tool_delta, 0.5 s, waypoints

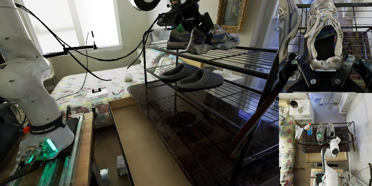R 259 61 607, 59 78 20, 31 1 -95, 77. Camera 444, -4 44 90, 100 9 0

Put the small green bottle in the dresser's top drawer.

R502502504499503499512
